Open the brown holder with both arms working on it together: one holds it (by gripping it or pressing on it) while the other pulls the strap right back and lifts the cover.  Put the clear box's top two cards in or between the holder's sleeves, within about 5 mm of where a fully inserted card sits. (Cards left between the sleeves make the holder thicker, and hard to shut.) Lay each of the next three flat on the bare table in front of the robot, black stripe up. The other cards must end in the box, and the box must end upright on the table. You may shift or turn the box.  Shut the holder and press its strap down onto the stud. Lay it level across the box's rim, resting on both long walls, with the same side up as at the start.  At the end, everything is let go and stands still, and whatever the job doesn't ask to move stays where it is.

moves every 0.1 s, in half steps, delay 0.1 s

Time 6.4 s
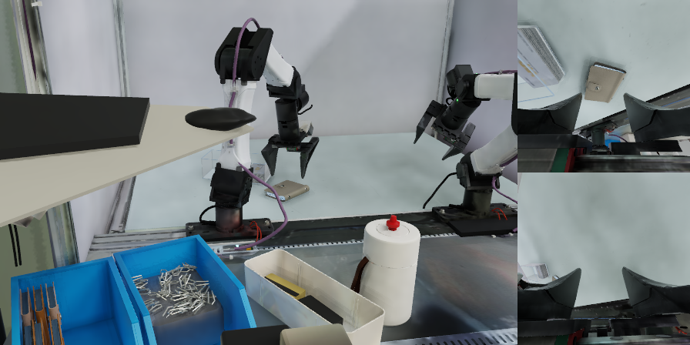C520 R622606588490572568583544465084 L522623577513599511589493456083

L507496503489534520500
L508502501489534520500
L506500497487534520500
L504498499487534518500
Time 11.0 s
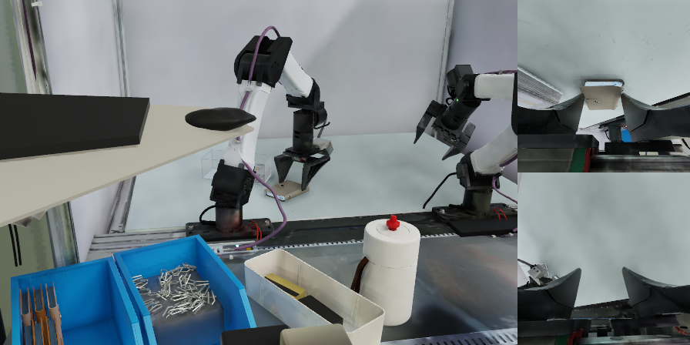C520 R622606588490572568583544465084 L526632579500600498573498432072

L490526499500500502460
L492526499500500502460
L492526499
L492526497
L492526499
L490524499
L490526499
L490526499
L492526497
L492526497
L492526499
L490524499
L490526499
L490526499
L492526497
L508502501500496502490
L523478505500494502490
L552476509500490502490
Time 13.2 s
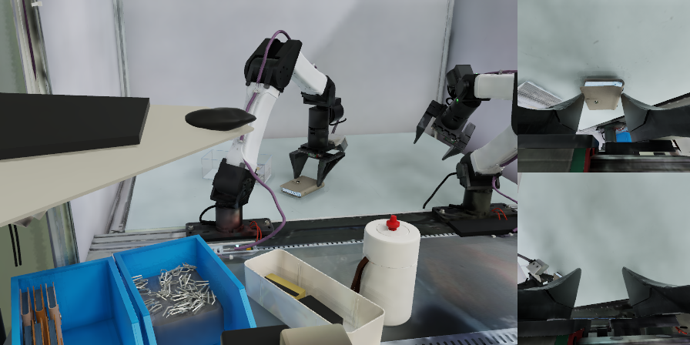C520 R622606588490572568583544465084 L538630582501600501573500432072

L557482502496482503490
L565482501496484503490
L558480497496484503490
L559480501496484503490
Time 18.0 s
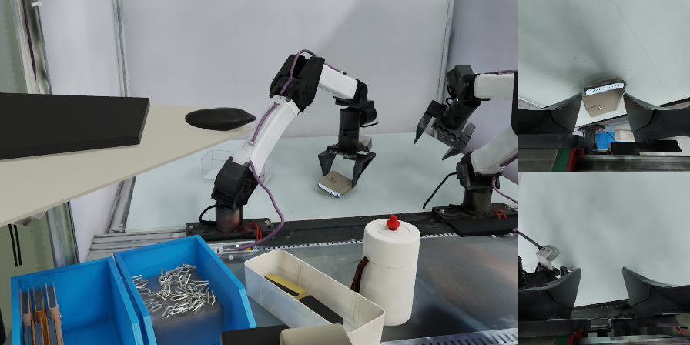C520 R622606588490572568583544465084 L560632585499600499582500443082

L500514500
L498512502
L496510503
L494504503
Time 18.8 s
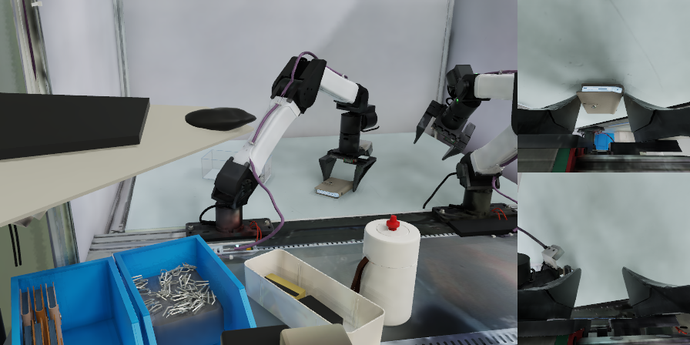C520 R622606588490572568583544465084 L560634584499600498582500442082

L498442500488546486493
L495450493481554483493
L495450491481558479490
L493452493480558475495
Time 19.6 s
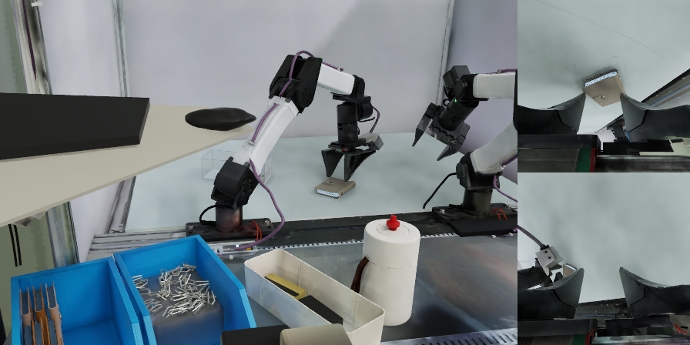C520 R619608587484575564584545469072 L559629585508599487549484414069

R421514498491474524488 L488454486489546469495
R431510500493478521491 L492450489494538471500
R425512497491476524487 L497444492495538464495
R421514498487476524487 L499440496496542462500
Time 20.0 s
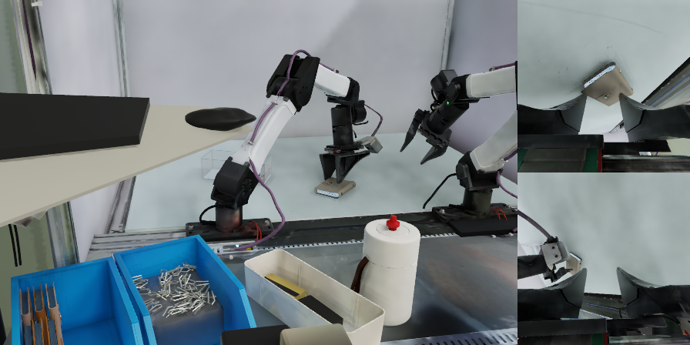C520 R609611586470577556584549476059 L556630584511597479532477408064

R431508498493480521491 L502438498499536464500
R421510496489476522487 L502438498500538460500
R417508498489476524488 L499440496500540458500
R429506498491478522491 L502442498502534461500
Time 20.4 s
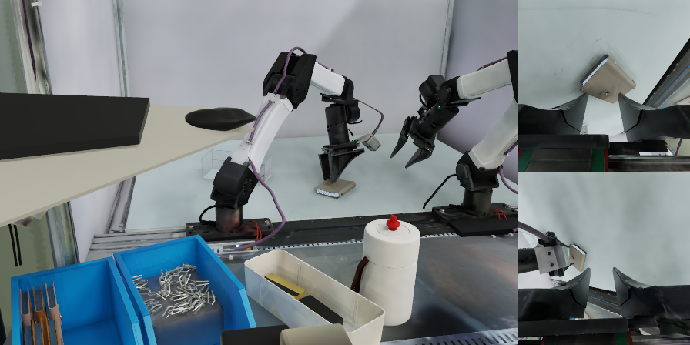C520 R599614584458579546582554482041 L554630583516595474514471405060

R423504499487476524487 L504440501504536457492
R415496502488476526488 L504442501505540455492
R426492505491480522491 L508442499504534459494
R414488505489476524487 L506442499506536457495
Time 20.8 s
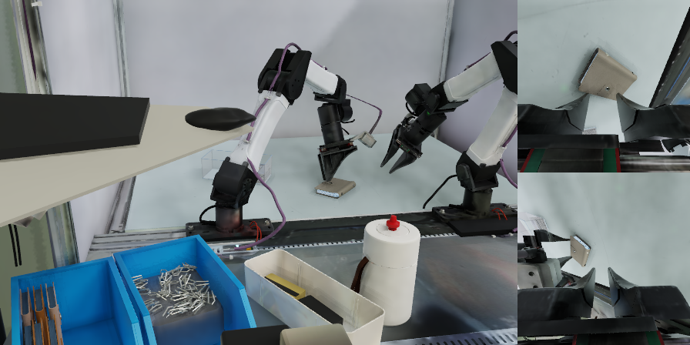C520 R589620582448580531580558485025 L552629583523593470496470405053

R415480511492478525488 L506442499507536454495
R419480512494478525491 L506442497506532459500
R426484507491480524487 L508440499508528458500
R436482507493482521488 L510442501508526460500
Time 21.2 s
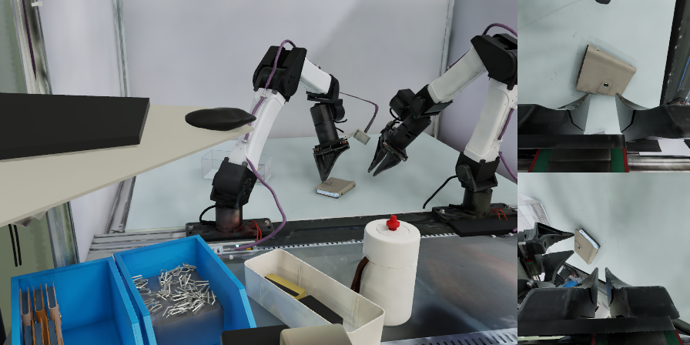C520 R579622581440578519577562488010 L551628583529590467479472406048

R439480509495484519494 L510444497507524463500
R442480506494486517500 L512444498507520465500
R452480505496488515500 L512444500505516467500
R458480504496490515500 L512444498504514471500
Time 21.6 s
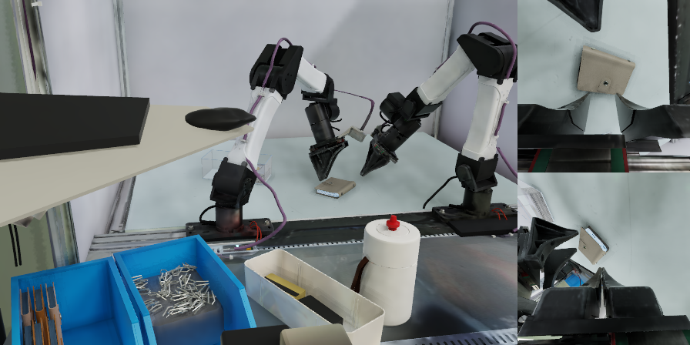C520 R573623581436576510575565490000 L550628583533588465467476409048

R469480507498494512500 L508442499509522462492
R477480505499496510500 L503442495509530454492
R481478507501496510500 L497440494514536447490
R483478507501496508500 L500436500518538441495
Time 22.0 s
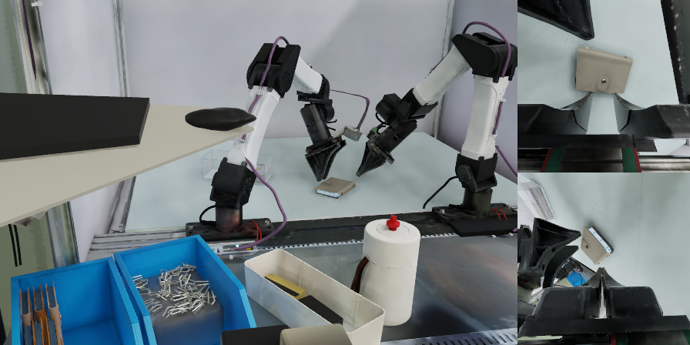C520 R571623581434575507574567491000 L549628583538585463456481412040

R483478507501498508500 L510438499515530451500
R483480507501498508500 L518440499512520460500
R486484504501498506500 L524444498508512471500
R492490501 L520446497504508475500
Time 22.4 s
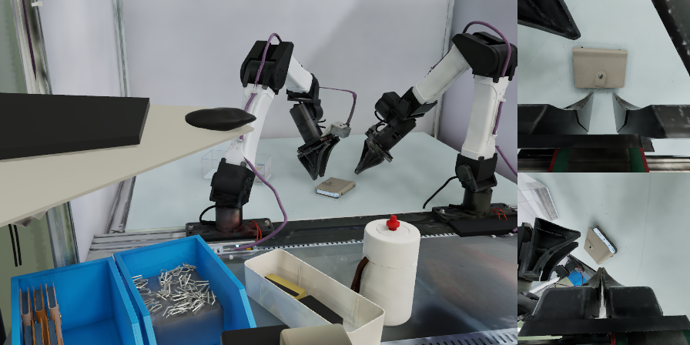C520 R569621581432573507573568491000 L547627583545581462444492418037

R496496503 L519446495503504479500
L518446495503502479500
L516450496502500484500
L509462495500500488500
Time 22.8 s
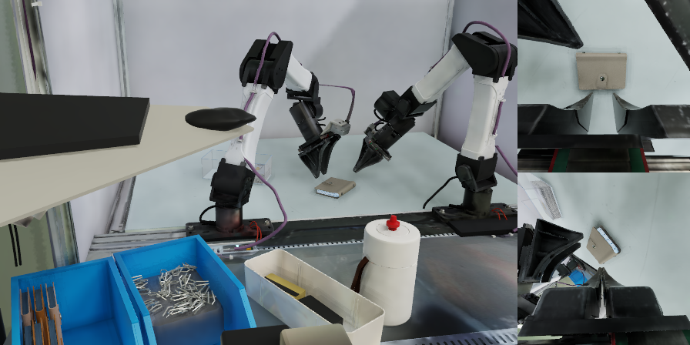C520 R568620582431572507572569492000 L549623583548579463441498419037

L503482493497500494500
L499498496
L498504500
L498504502
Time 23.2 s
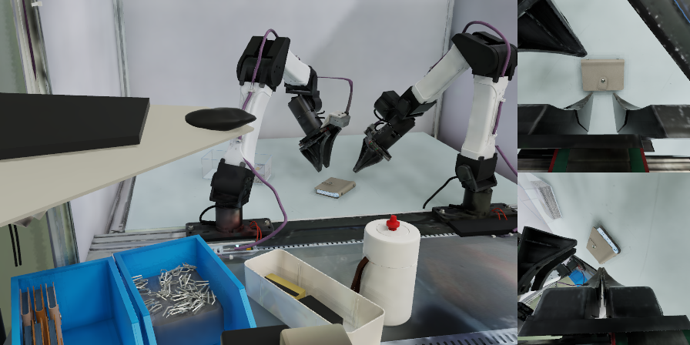C520 R568620582431572507572569492000 L550619582552577462441500419037

L499504504
L501504504
L501506504
L498508502
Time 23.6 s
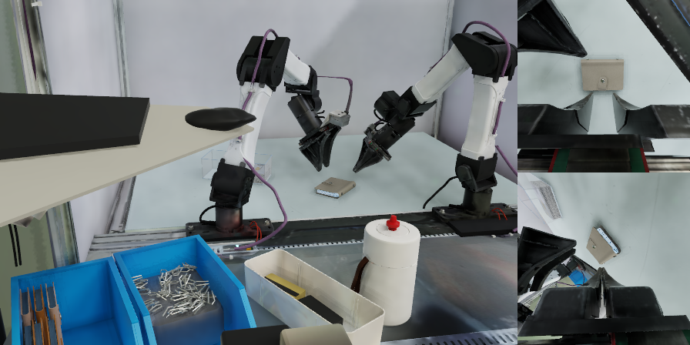C520 R568620582431572507572569492000 L550619582552577462441500419037

L498508502
L498508502
L498508502
R487514506 L511522494
R472526514500498500500 L522534487498498502500
R460536518 L532542481
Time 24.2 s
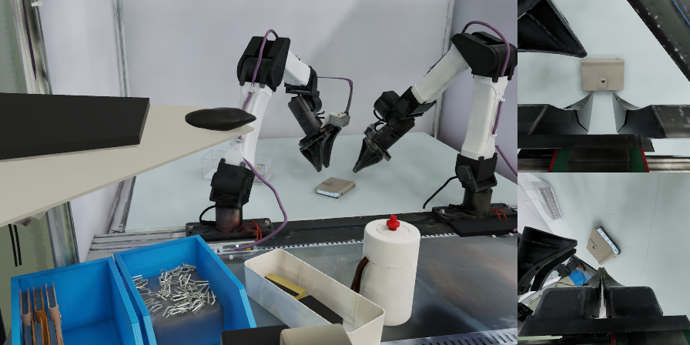C520 R568621582431572507572569492000 L550619583552577462441500419037

R460534518 L533548475
R466524519504498501500 L530546473
R478520517506500501500 L522540483
R488520514506502501500 L513534490
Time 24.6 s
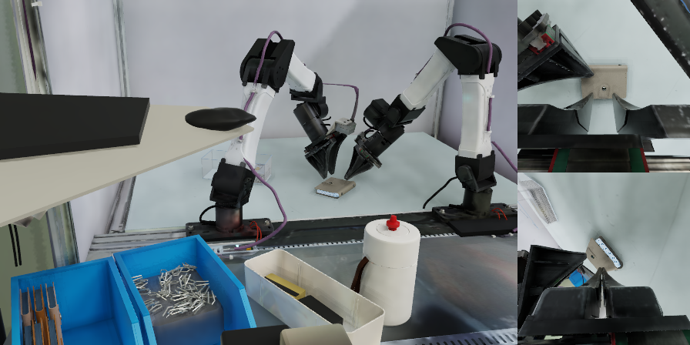C520 R562627584431572504572569492000 L554624580552577462441500419037

R495522505 L507530493
R498518500 L504526489
R503522495 L503524490
R507528491 L502524488
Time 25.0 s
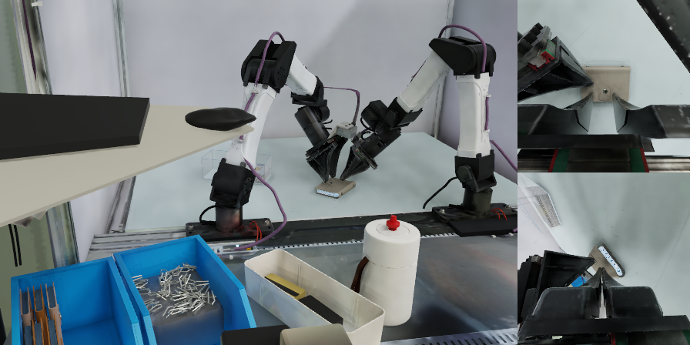C520 R560628586429570506570571494000 L555626581552577463442500419037

R508534489 L502528488
R510536486497502494500 L502528486
R512534484497500492500 L502524486
R512526482497500492500 L502520486
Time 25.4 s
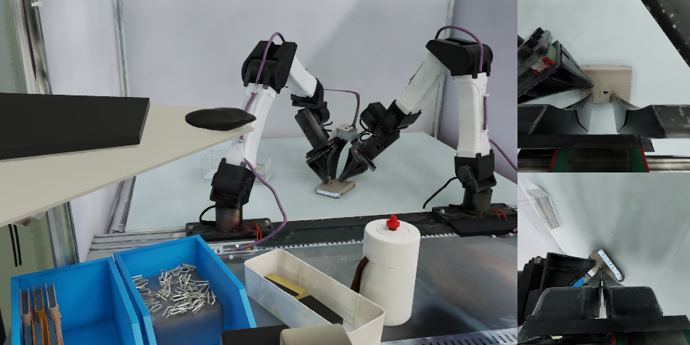C520 R559629587429570506569572495000 L555628581552577463442500419037

R513524482497500492500 L502516486
R513524482497502492500 L502516486
R513526482497500492500 L502514486
R513526482497502492500 L502514486
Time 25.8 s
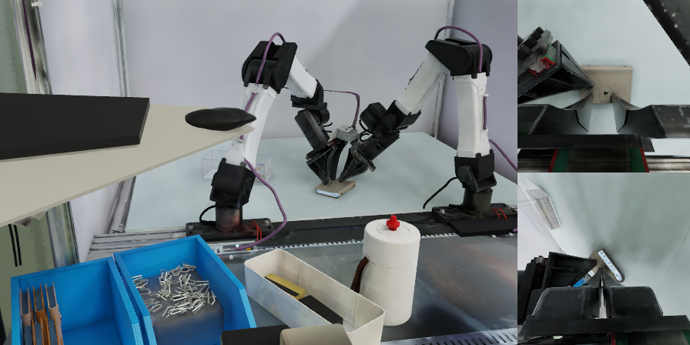C520 R559629587428569507569572495000 L555629581552577463442500418037

R515524482497500492500 L500514486
R515524482495500491500 L500514486
R515524482495500491500 L500514486
R515524482494500489500 L500514486
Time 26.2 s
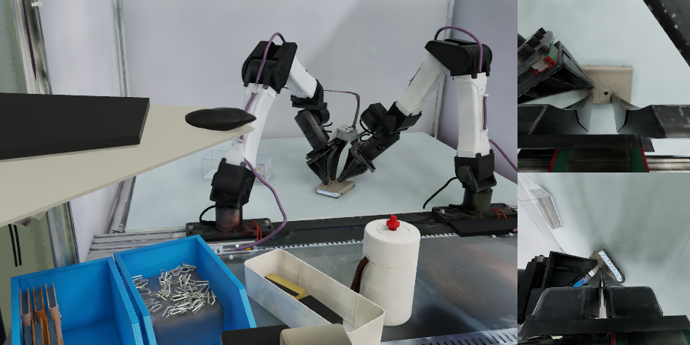C520 R559629587427568507568573495000 L555629581552577463443500418037

R515524482494500489500 L500514486
R515522482492500489500 L500514486
R515522482492500489500 L500514486
R515522482492500489500 L500514486498500502464
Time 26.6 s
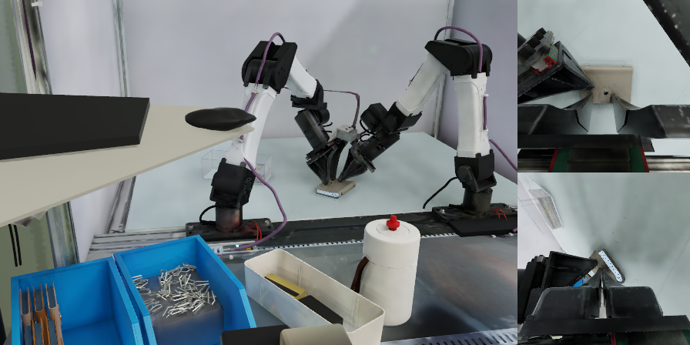C520 R559629587427568507568573496000 L555629581552577463443500418037

R515522482492500489500 L500514486498500502464
R515522482492500489500 L503514490500500502476
R517524481492500489500 L505514495502502500482
R516522484492500489500 L505514495502502500482
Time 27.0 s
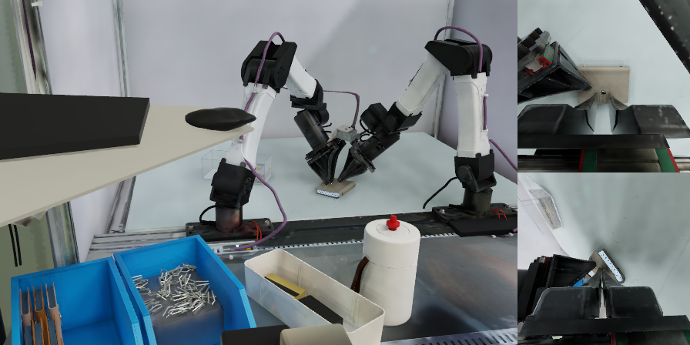C520 R559629587427568508568573496000 L554629580552577463443499418019

R514520484495500491500 L505514495502502500482
R514520484495500491500 L504504497
R514520484495500491500 L502496498
R514520484495500491500 L500488498
R514520484495500491500 L500482500
R514520484495500491500 L500482500
R514520484495500491500 L500482502
R514520486495500491500 L500482502
R516520484495500491500 L500482502
R514520484495500491500 L500482502
R514520484495500491500 L500482502
R516520484495500491500 L500484502
R516520484495500491500 L500484502
R514520484495500491500 L500484502
R516522484495500491500 L500484502
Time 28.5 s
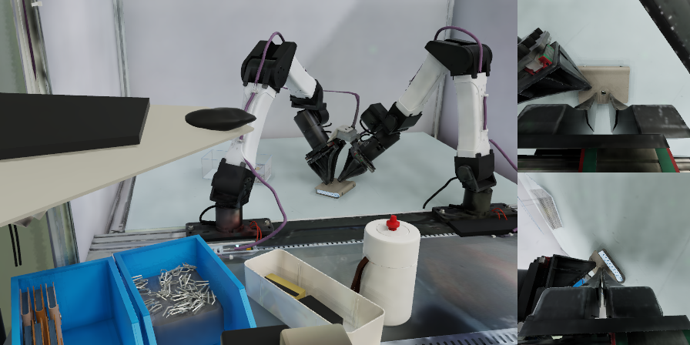C520 R559629587427568508568574496000 L554628580552577463443499418019

R516522486494500489500 L502486502
R516522486494500489500 L503486504
R518522487494500489500 L505488503
R518522487494502489500 L505488503
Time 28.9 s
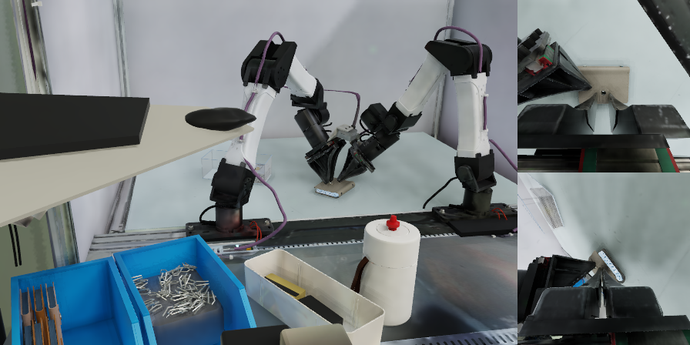C520 R558629586426567507567574496000 L554628579551577462443498418019

R518524487494502489500 L505490503
R518524487494502489500 L505490505
R518524487494502489500 L505490503
R518524487494502489500 L505490503
R519524489496502486500 L505492503
R519524489496502486500 L505492503
R519524489494502489500 L505492503
R519524489494502489500 L505492503
R519524489496502486500 L505492503
R519524489496502486500 L505492503
R519524489496502486500 L505494505
R521526489496502486500 L505496505
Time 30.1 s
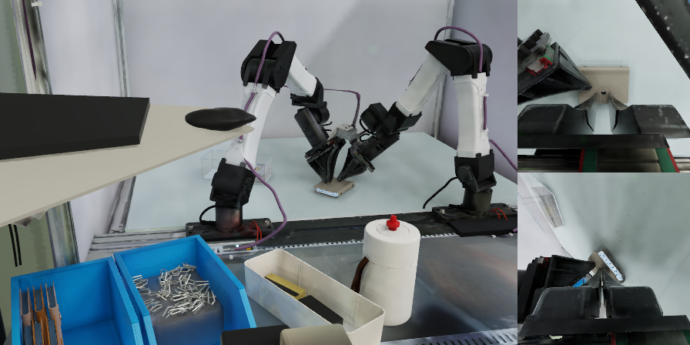C520 R558629586426567507567574496000 L553627579551577462443498418019

R521526489494502487500 L505498505
R521526489494502487500 L505498505
R521526489496502486500 L505498505
R521526489494502487500 L505498503
R521526489494502487500 L505498503
R521526489494502487500 L505498503
R521526489496502486500 L504498501
R521526489496502486500 L505498503
R521526489496502486500 L505498503
R521526489494502487500 L504498501
R521526489494502487500 L504498501
R521526489496502486500 L504498501
R521526489496502486500 L504498501
R515528492494502487500 L502498502
R509530493494502487500 L503498504
R503530493496502486500 L504498501
R501530496496502486500 L504498501
R503530495496502486500 L503496504
R503530495496502486500 L503492504
R503530495496502486500 L503490504
R505530495496502486500 L503488504
R505530495496502486500 L503488504
R505532495496502486500 L503490506
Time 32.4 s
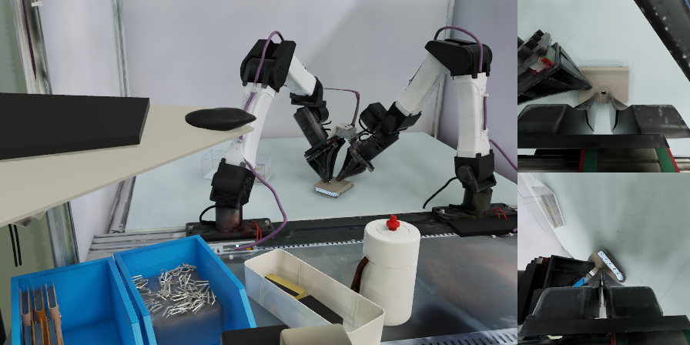C520 R557629586426567507567574496000 L553627579551577462443497418019

R507532495494502487500 L505490505
R507532495494502487500 L505490505
R507532495496502486500 L505490505
R507532495496502486500 L505490505
R507532495496502486500 L505490505
R509532495496502486500 L505492505
R509534495496502486500 L507494505
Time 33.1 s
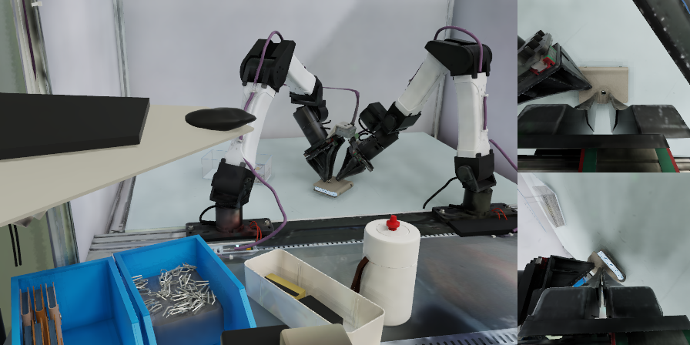C520 R557628586425566507566575496000 L553626579551577462443497418019

R509534495496504484500 L507496505
R509534495496504484500 L507498505
R511536494496504484500 L507498505
R511536494496502484500 L507498505
R511536494496502484500 L507498505
R511536494496502484500 L507498505
R511536494496502484500 L507498505
R511536494496502484500 L507498505
R511536494496502484500 L507498503
R511536494496502484500 L501498508502500498508
R511536494496502484500 L497496510
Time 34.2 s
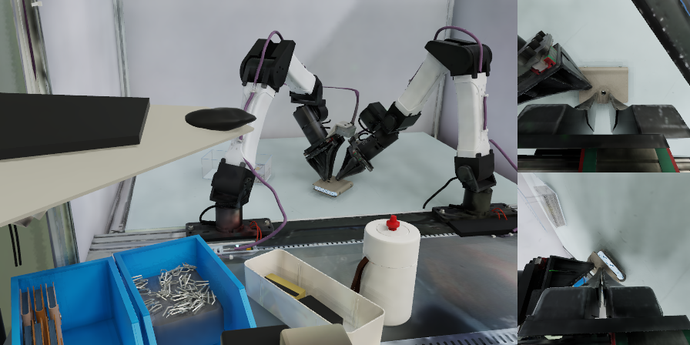C520 R557628586425566506566575496000 L553626579551577462443496418019

R511536494496502484500 L494494513
R511534492494502485500 L488498512500498500508
R507524495496500488500 L450544477483496523495
R507524495497500490500 L431594454467494539495
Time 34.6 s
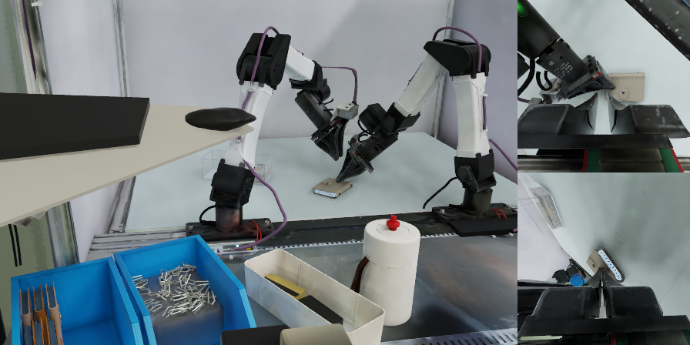C520 R557630586427568507568574495000 L562611587565571472442522422017

R507524495497500490500 L500500500500500500495
R507524495497502490500 L500500500500500500495
R507524495497500490500 L493508497497498505495
R509524495496500488500 L465556483483494523495
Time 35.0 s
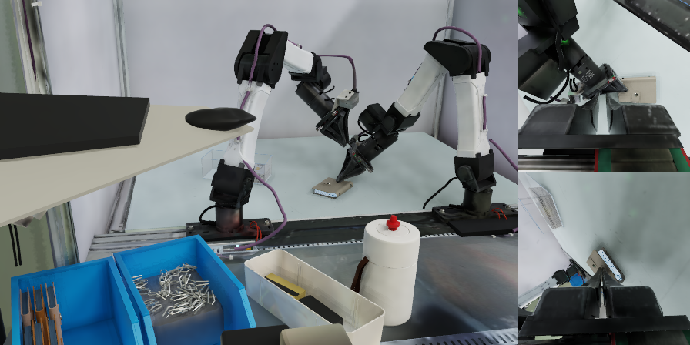C520 R557630586427568507568574495000 L567600591574564477443539427008

R509526493496500488500 L450610473469490537495
R509524495496500488500 L445636472464488544500
R507524495497500490500 L443636472462488546500
R507524495497500490500 L443636472464488546500
